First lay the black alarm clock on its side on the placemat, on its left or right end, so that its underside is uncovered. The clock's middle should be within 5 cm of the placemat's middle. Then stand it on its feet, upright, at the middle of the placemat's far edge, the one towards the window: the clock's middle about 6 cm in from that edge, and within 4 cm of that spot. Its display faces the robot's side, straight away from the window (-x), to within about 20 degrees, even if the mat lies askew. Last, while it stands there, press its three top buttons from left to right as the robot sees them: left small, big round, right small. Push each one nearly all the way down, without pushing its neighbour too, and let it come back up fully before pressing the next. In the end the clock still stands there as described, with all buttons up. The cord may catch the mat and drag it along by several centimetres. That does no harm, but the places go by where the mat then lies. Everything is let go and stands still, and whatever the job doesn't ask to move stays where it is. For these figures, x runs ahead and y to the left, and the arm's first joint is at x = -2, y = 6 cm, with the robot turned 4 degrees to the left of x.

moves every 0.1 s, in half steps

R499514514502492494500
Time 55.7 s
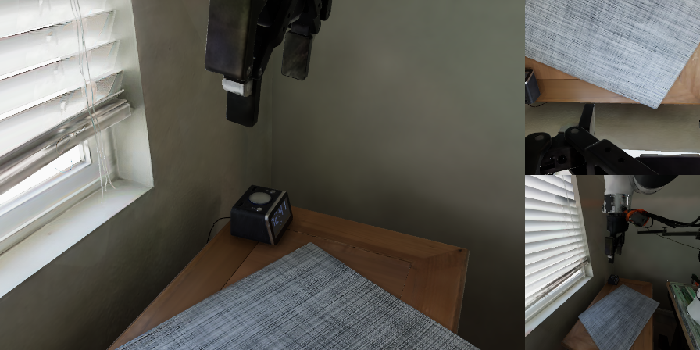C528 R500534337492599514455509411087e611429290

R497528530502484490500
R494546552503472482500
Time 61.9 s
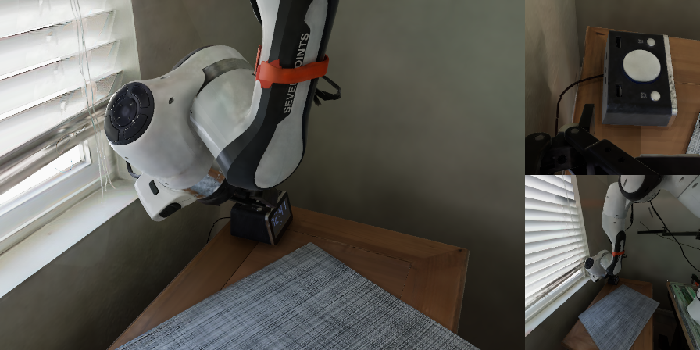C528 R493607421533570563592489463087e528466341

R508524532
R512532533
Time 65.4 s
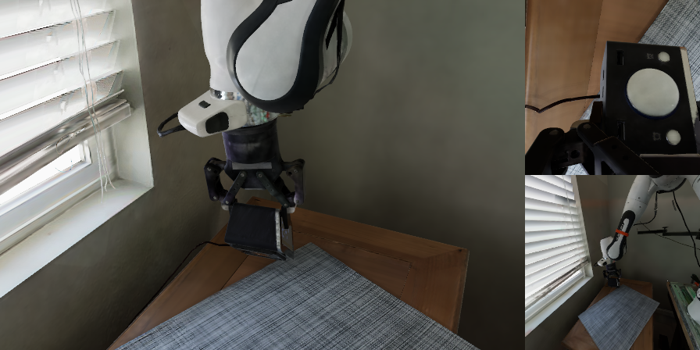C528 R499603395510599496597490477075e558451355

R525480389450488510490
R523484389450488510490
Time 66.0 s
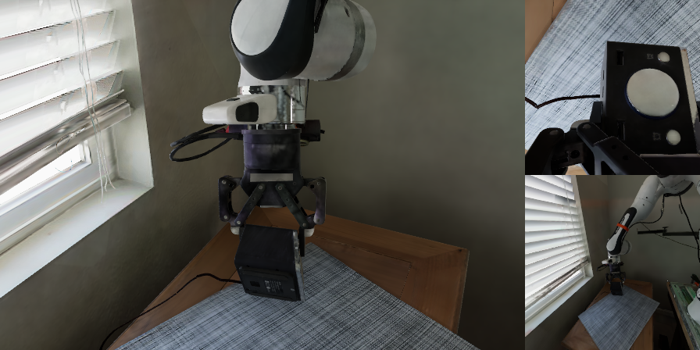C528 R503602375501592461599493485075e570453361

R507512398449488512490
R504510416459490512490
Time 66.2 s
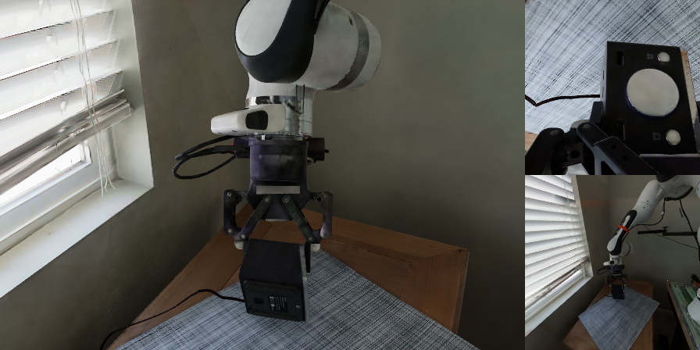C528 R504604369499587451599495488075e572456365

R499506428464492510490
R495502438468492508490
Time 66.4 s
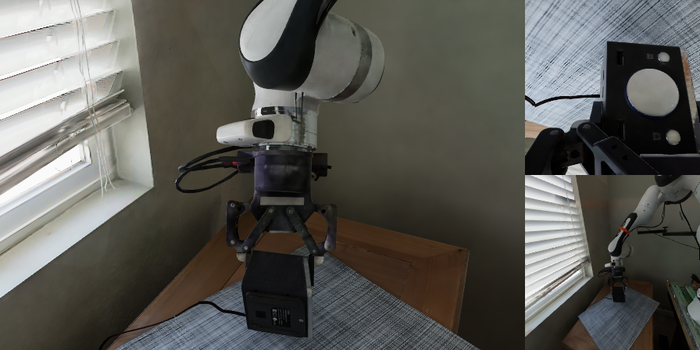C528 R504605365497583444599496489075e574459368

R495498444472492507490
R496496450474492505490
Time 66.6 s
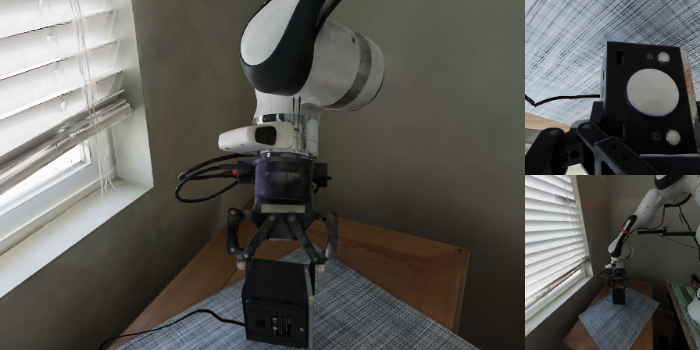C528 R504606362496580440599497490075e575461369

R496492460480492505490
R498490462480492505490
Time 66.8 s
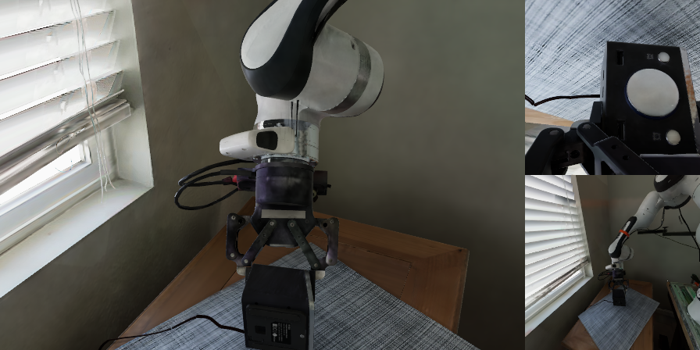C528 R504607360495578437600498490075e576463371

R498490464482492505490
R500490462482494503490
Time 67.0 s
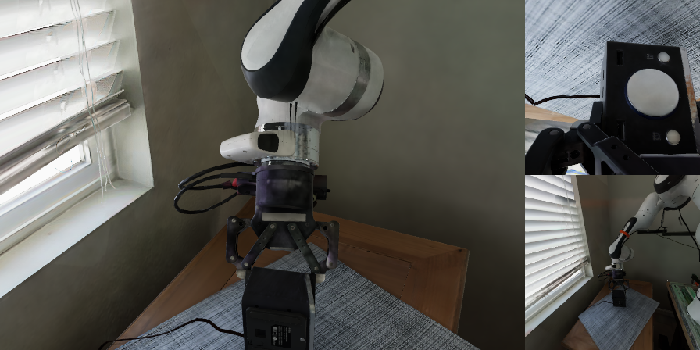C528 R504607359495577436600499491075e576464371

R500490462482494503490
R500490464482494503490
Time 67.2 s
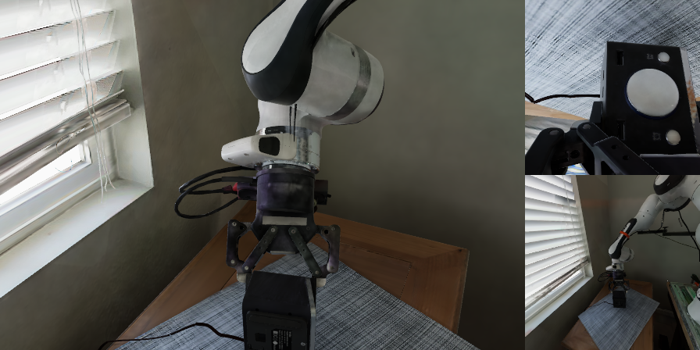C528 R504608357494575434600499491075e577465372

R499488470486494503490
R499486476488494503490
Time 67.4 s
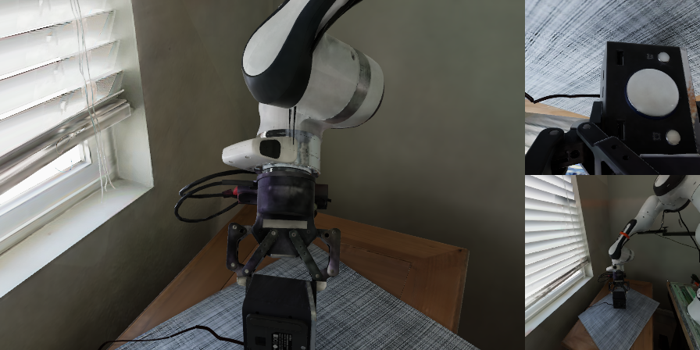C528 R504608357494573432600500491075e577466373

R499484480490494500490
R499482480490494500490
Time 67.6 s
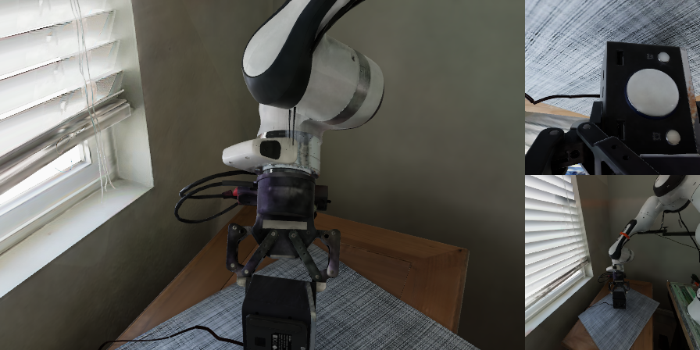C528 R504608356494573432600500491075e577466373

R501482480492494500490
R499486484494494500490
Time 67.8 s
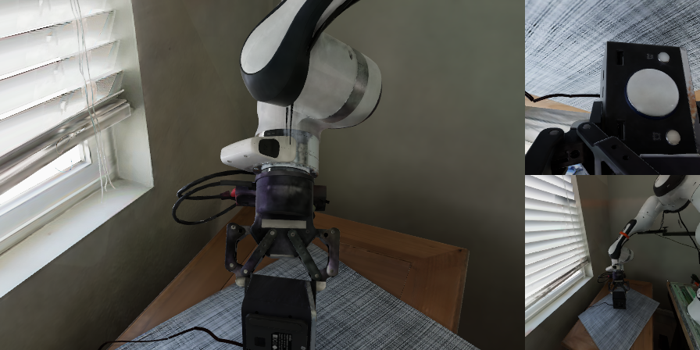C528 R504607355495571430600500493075e577466373

R502492490
R502496496
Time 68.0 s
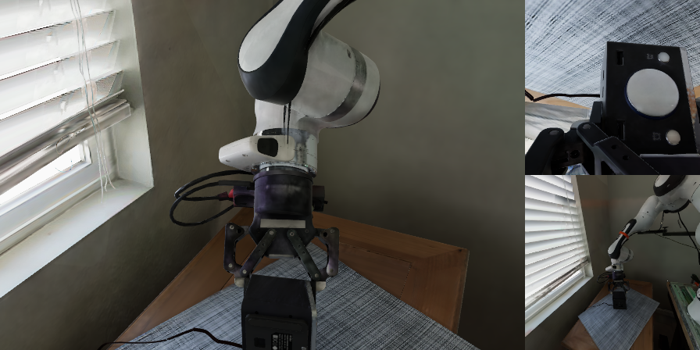C528 R504606354496571429600500494075e577466373

hold
hold
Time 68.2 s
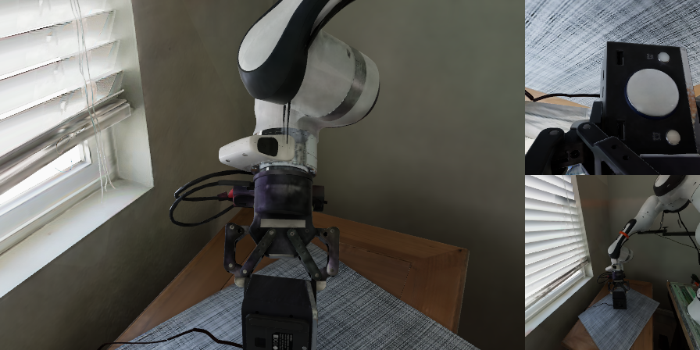C528 R504606354496570429600500494075e577466373

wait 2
R502510500
R502520500502498502490
R502530500
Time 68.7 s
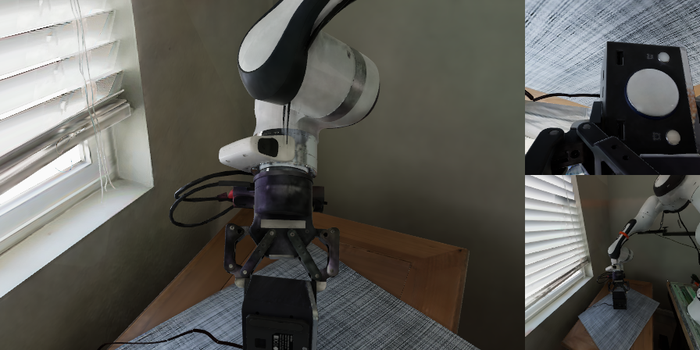C528 R504606354496570429600500494075e577467373

R502540502504498504490
R500542504
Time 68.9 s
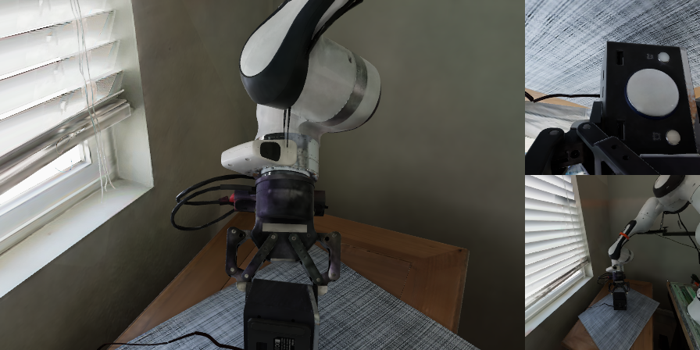C528 R504608353495570428600501494075e577468374

R498540504
R498538506
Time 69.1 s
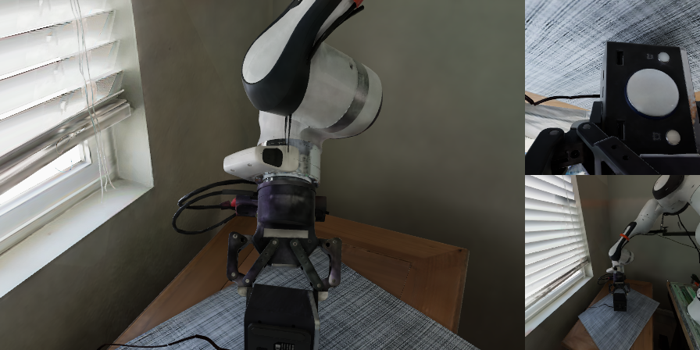C528 R504609353494569428600502494075e577469375

R498536506506498500490
R498530506506496500514
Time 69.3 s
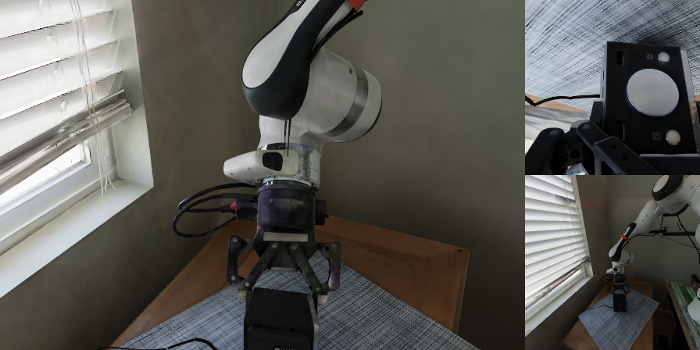C528 R504611353494569428600502494075e577470375

R498524506506496500513
R498520508508496500513
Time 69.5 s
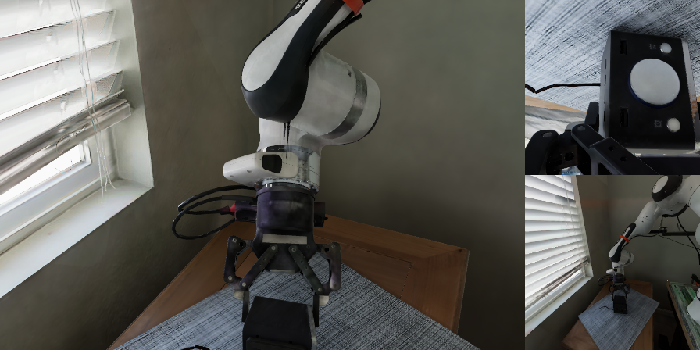C528 R504611353494569428600502494084e577471376

R500518508508496498507
R502518506508498498500
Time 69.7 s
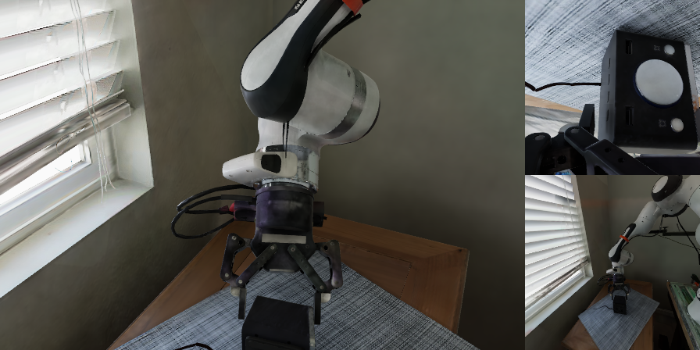C528 R504611353494569428600503494087e576471376

R502518506508498498500
R502518506506498498500
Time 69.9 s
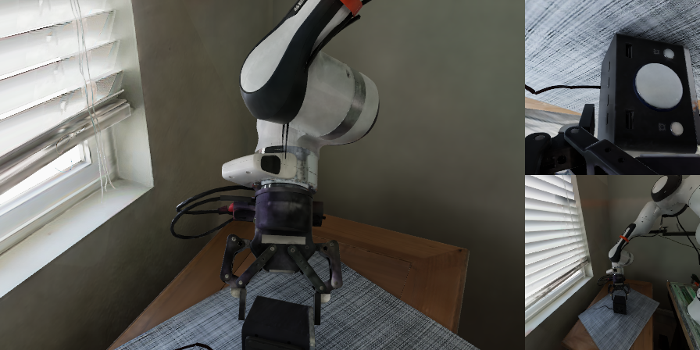C528 R504612354495570429600503495087e576471375

R502514502
R502508500
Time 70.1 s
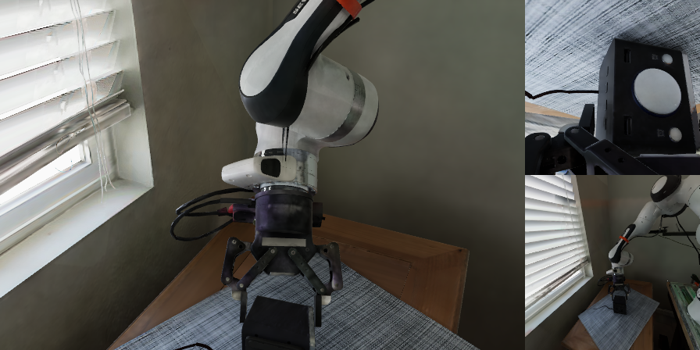C528 R504613354496571430600502496087e575471375

R500504500
hold
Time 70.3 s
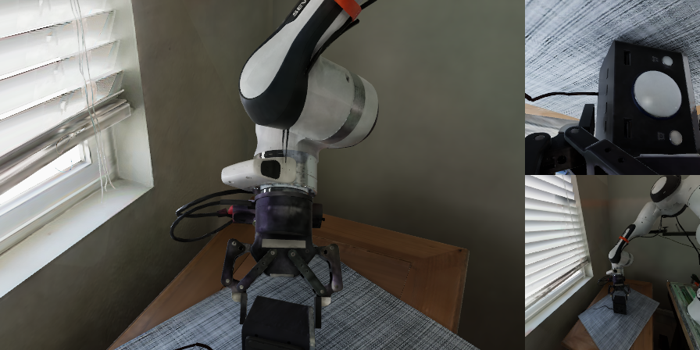C528 R504614354496571430600502496087e575472376

R501486512
R501470524
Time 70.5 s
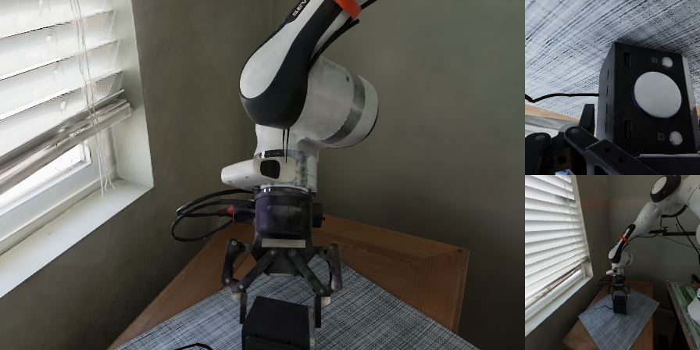C528 R504614354496571430600502496087e575472376

R502454538
R506436548
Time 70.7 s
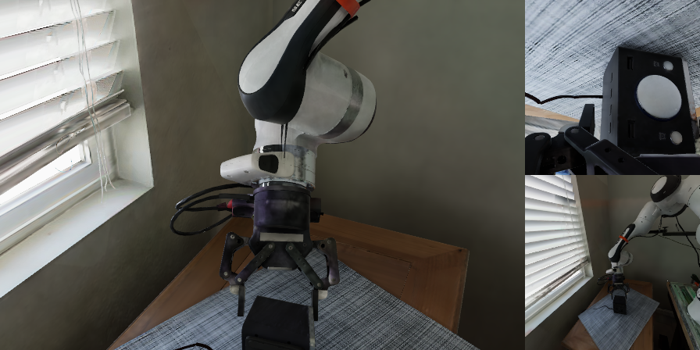C528 R503612357495572431600502495087e576471375

R510432544
R512432537
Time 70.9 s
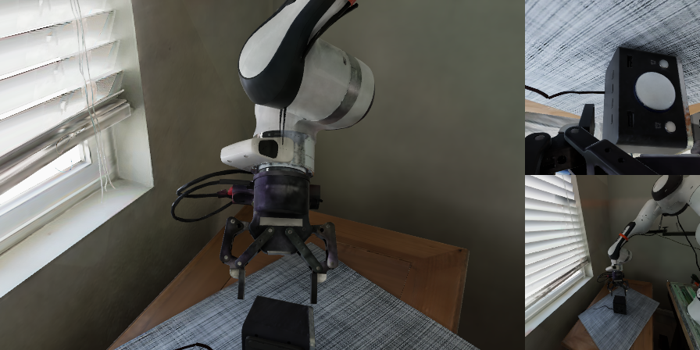C528 R503609362495572431600502495087e577470375

R511448520
R510460506
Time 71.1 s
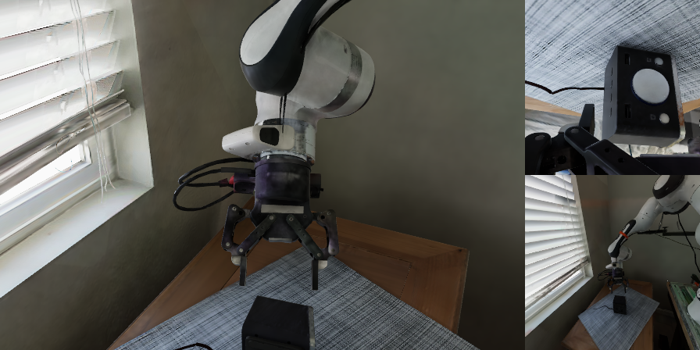C528 R504607364495573431600502495087e577468374

R508470496
R506474492
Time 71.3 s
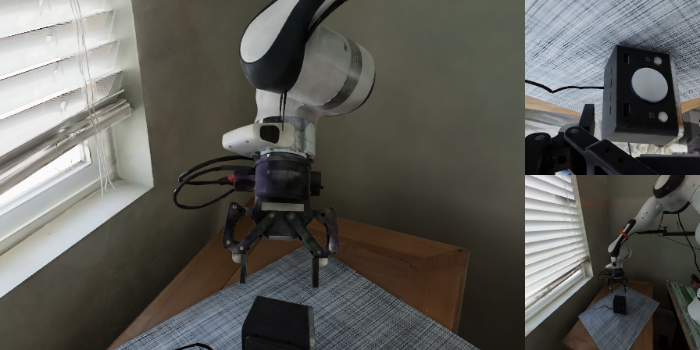C528 R504606364495573431600502495087e577468374

R506476492
R506476492
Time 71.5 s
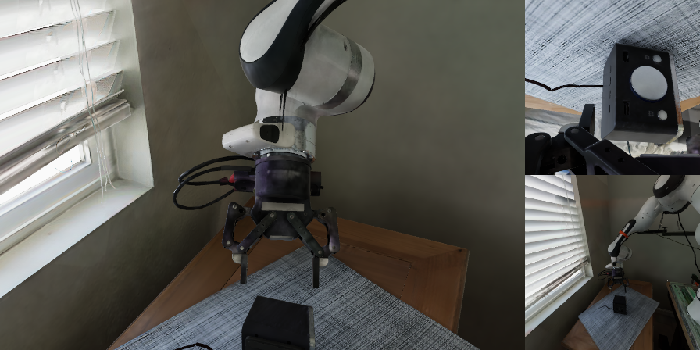C528 R504606364496572431600502496087e578468374

R506478496
R504482498
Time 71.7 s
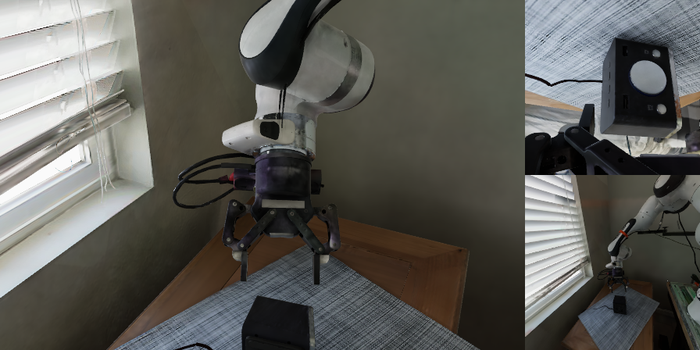C528 R504605363496571430600502496087e578467374

R504488498
R504494496
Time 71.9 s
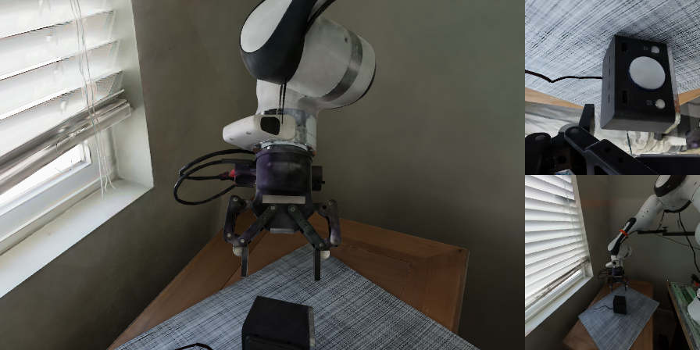C528 R504603364496571430600501495087e578466373

R504500494
R502502496
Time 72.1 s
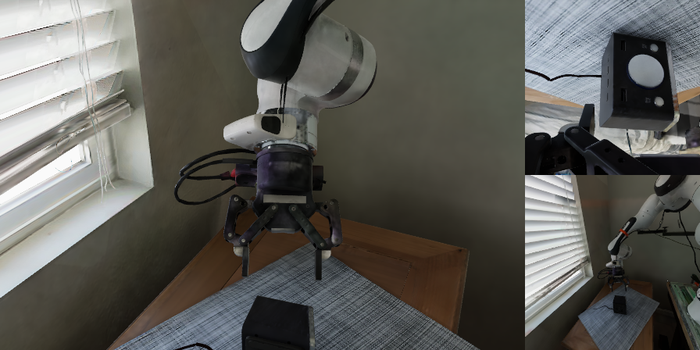C528 R505603363496571430600501495087e578466373

hold
hold
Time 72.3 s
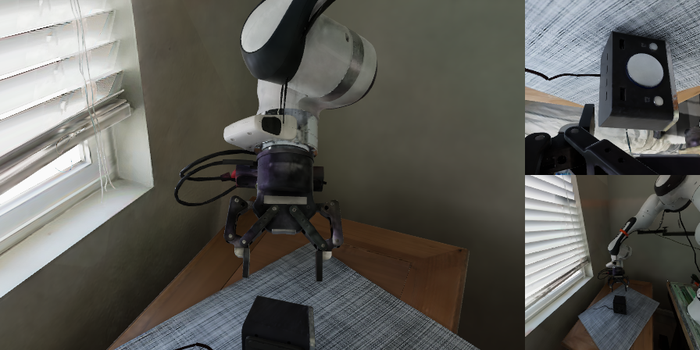C528 R505603363496571430600501495087e578466373

hold
hold
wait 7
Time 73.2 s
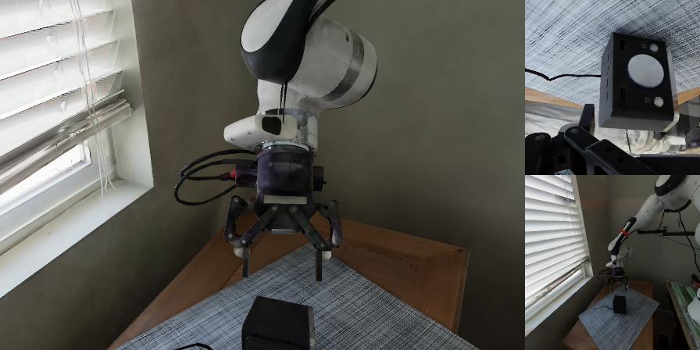C528 R505603363496571430600502495087e578466373

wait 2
R504512490500516498500
R507522482498530496500
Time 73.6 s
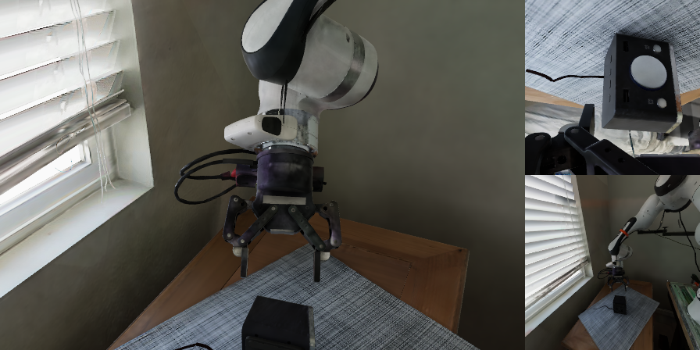C528 R504603363494571430600502494087e578466373

R511530473498530496500
R515534469498524494500
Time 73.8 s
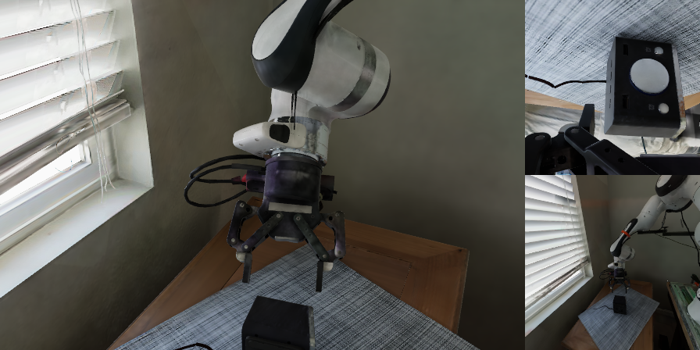C528 R505606362488571431599503485087e580466373

R506534466498514494500
R496534464498508494500
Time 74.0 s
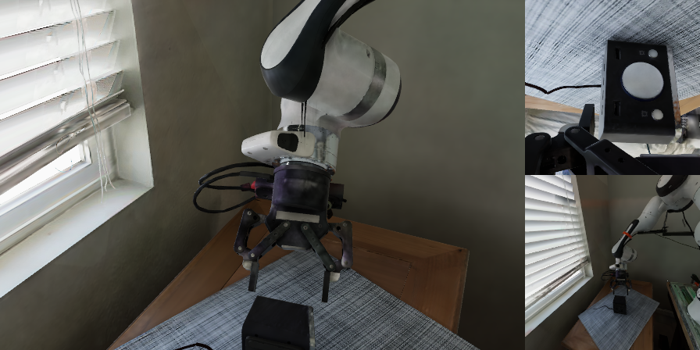C528 R506608360486571431598502482087e581466374

R490534462498506494500
R488538465498504494500
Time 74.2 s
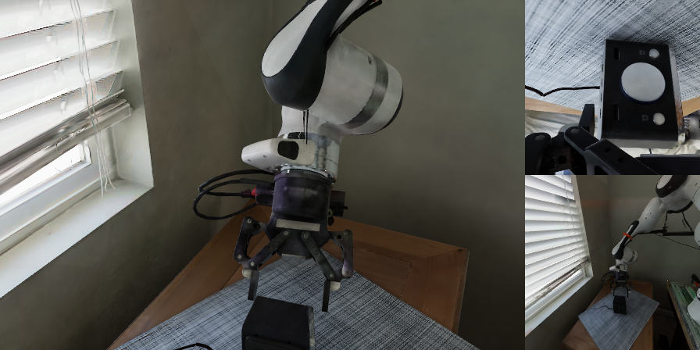C528 R506609357485571431598502482087e581467374

R488538467498504494500
R491536470498504494500
